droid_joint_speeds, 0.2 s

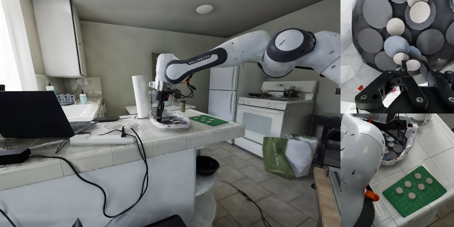R joints -4 51 27 -60 -25 116 -19, 799 154 35, 17 2 -99, -62 78 -9, 32. Camera 230 694 237, 65 -73 -21, -75 -67 -2

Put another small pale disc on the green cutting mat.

[0.02, 0.01, -0.01, 0.03, 0.00, -0.03, 0.00, 0.79]
